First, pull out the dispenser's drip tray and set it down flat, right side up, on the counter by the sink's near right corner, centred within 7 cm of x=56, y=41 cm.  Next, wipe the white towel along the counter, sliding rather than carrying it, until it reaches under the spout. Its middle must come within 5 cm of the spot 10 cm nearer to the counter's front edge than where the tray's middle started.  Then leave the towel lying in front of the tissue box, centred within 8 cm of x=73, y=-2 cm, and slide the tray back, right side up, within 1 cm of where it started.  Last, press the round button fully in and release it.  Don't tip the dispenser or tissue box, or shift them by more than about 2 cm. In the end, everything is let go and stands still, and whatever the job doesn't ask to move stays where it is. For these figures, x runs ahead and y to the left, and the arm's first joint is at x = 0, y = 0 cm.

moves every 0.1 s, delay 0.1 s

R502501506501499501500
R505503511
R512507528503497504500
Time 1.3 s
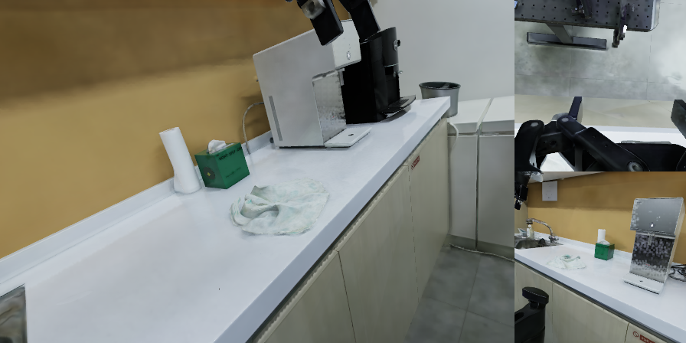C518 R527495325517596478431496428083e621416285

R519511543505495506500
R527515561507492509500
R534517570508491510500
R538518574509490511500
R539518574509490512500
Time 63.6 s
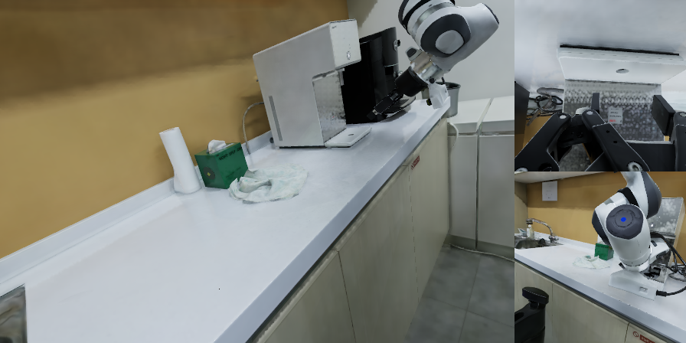C518 R587543466438557554435502424046e618431344

R504420476503488507460
R500424481503488508468
R494431489502489508478
R490435497502489508487
R488442505502490507500
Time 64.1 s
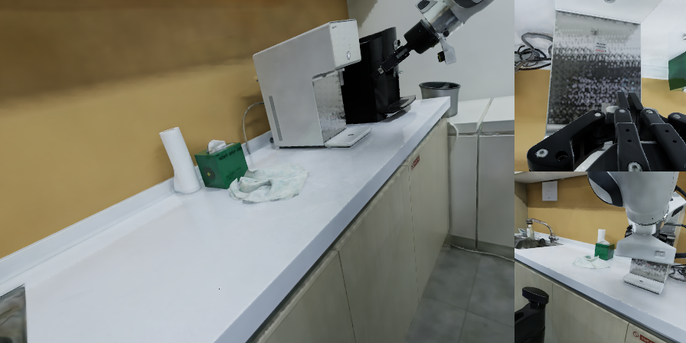C518 R588513461427549548446501416002e619423330

R487448510502491507500
R490462510502493506500
R493473508501495505500
R496484505500496504500
R498492503500497504500
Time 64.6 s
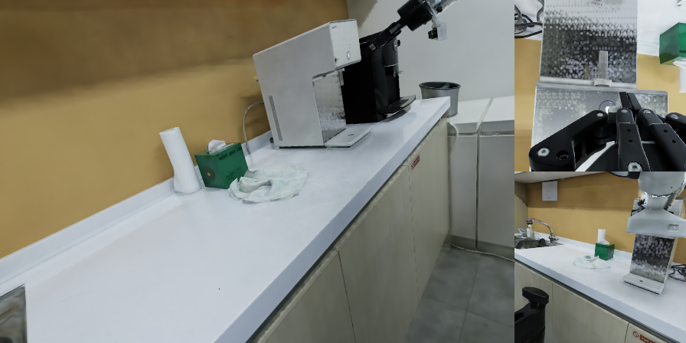C518 R585498464422545544452502412000e618422328

R499495502500497503500
R499497501500497503500
R499497501500497503500
R499497501500497503500
R500498502500498502500
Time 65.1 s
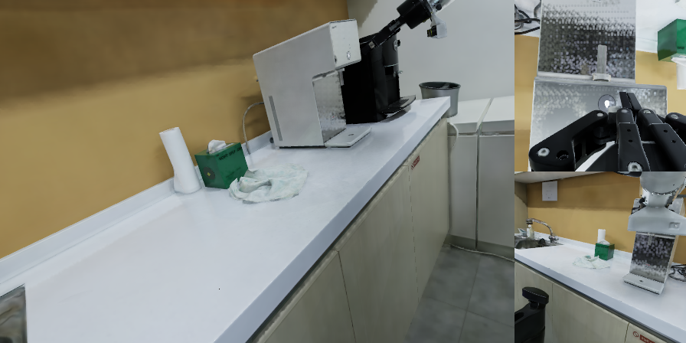C518 R584496464421544543453501412000e619422328

R500500503
R499500502
R498500501
hold
hold
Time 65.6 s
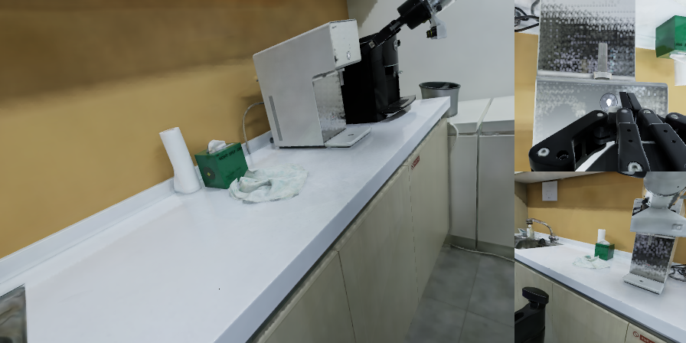C518 R585496464419542541454500411000e619422329

R497501501
R495501503
R491503508
R487505512
R487506514
R488506515
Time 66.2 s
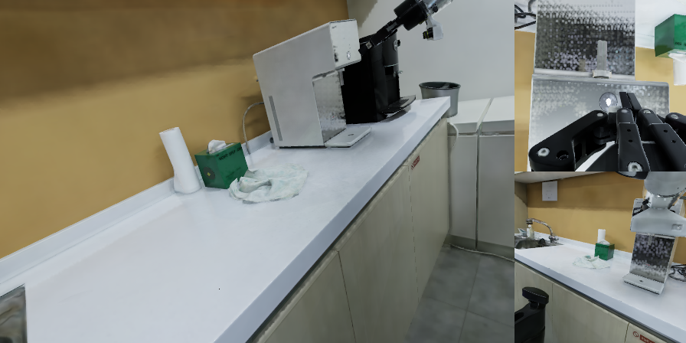C518 R582496466419542540456500410000e619423330

R491505515
R493504514500503499500
R494503513500503499500
R494502512500503499500
R494502511499504499500
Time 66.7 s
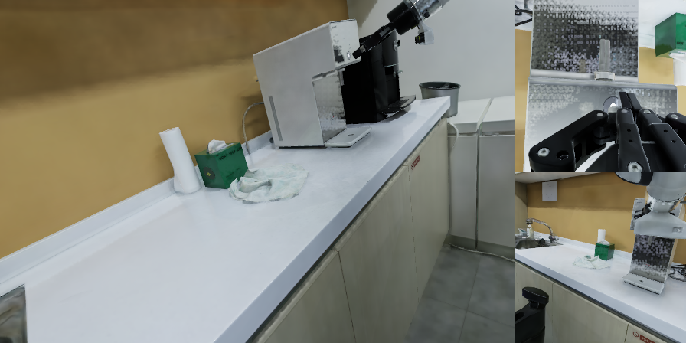C518 R579497468418541539457500410000e619425334

R495502511499504499500
R496502509500504499500
R497502508500503499500
R498502507500503499500
R499501507500503499500
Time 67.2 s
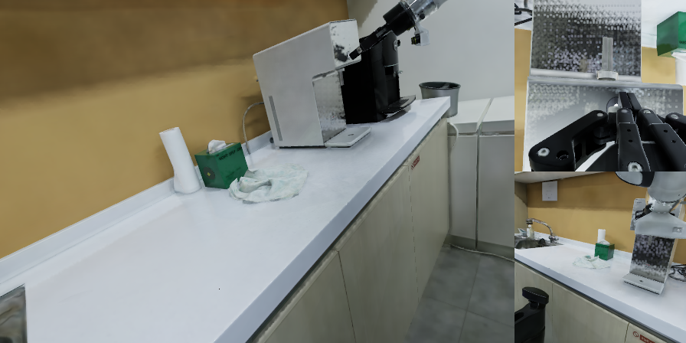C518 R577497470418541539457500410000e619425335

R499501506500503499500
R499501506500503499500
R499501505500503500500
R499501503
R499501503
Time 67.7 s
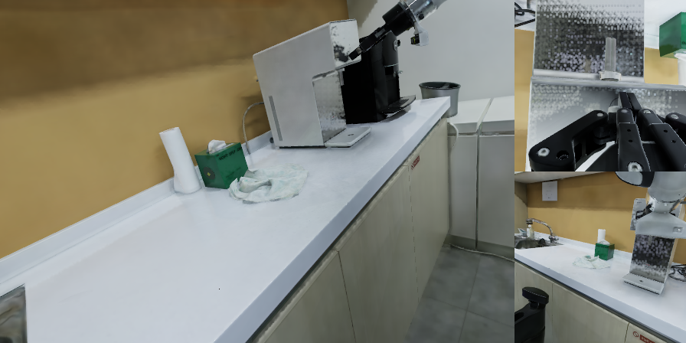C518 R577497471419542540456500410000e619425335

R499501503
R499501503
R499501503
R499501503
R498501503
R498500502
R498500502
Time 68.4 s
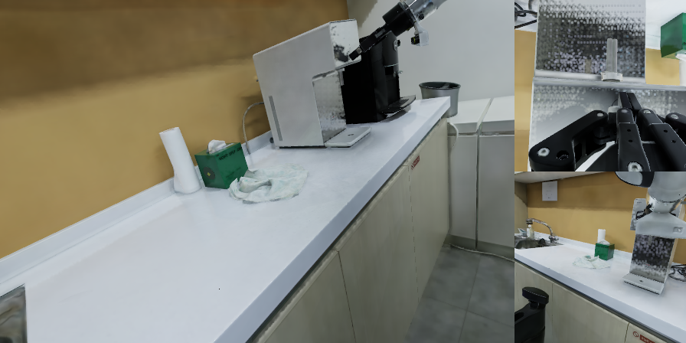C518 R578498471419542541455500411000e619425335

R498500502
R501500499
R504500495
R512500486500501500540
R520500477500501501540
R527499465500501501540
R532497455500500501540
R530494449501499501540
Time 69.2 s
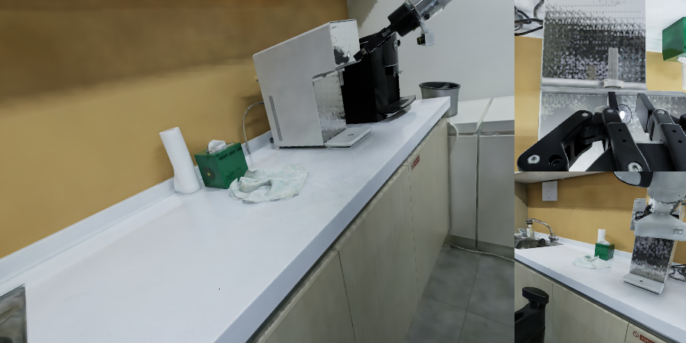C518 R582499469420543542453499412026e619424333

R527492448502498501540
R519492454502497501540
R513493460502497501535
R507495469502497501526
R504496475502497501517
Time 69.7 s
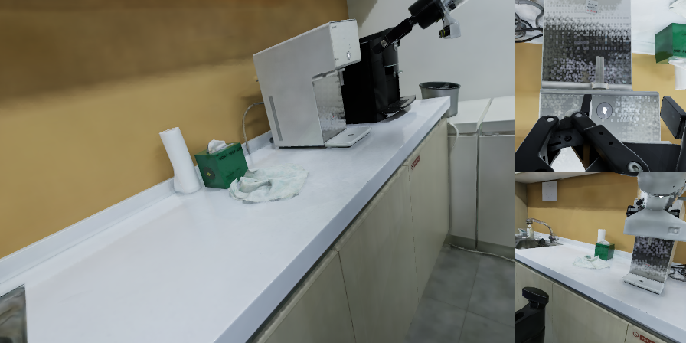C518 R590498460421544543452499413071e619421326

R502496479503496501508
R502496481503496501500
R502495482503497501500
R503495485502498501500
R503496489
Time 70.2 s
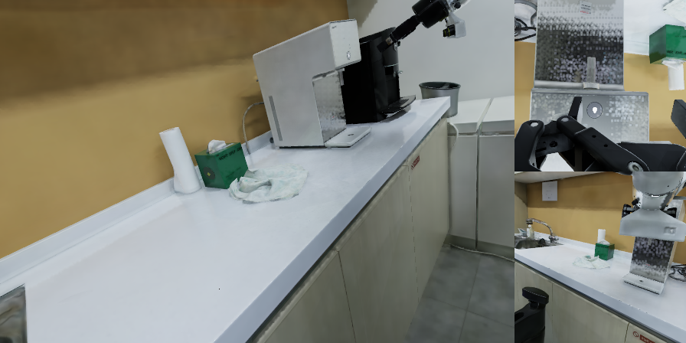C518 R591498456420543542454500411083e619420323

R501497494
R499499498
hold
R499500503
R499501503
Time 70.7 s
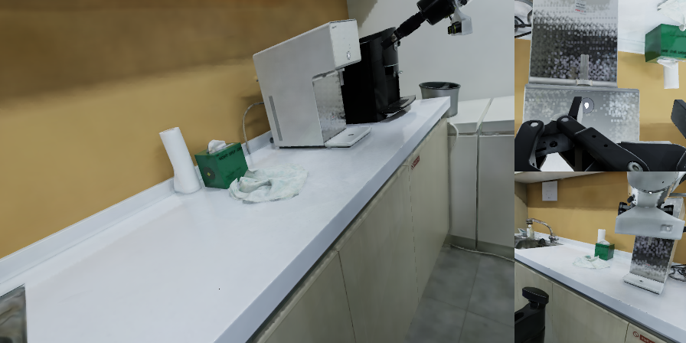C518 R591497453420542542454500411083e619419321

R499501503
R499501503
R499501503
R499501503
R499501503
R499501503
R500501503
R500501503
R500500503
R500500503
R500499503
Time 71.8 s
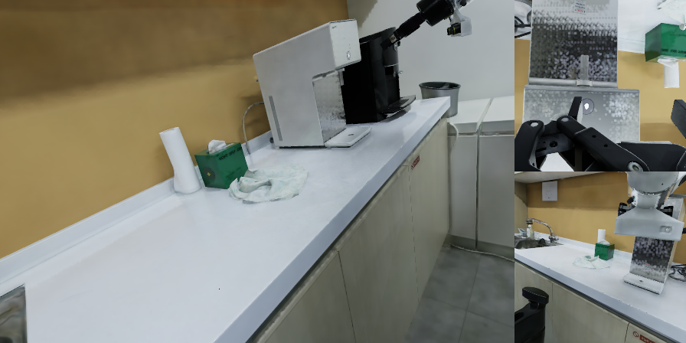C518 R591498453419542542454500411083e619419321

R500499502
hold
hold
hold
hold
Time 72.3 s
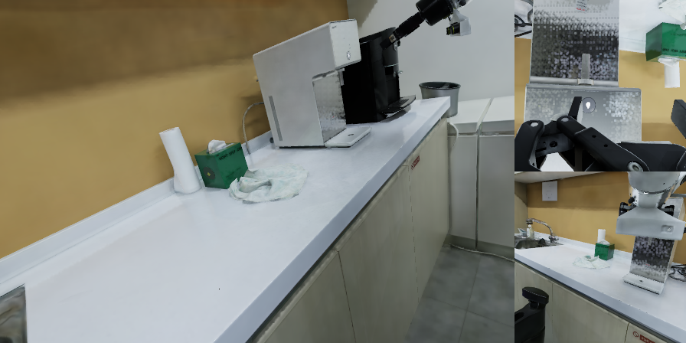C518 R591497454419542542454500411083e619419321

done
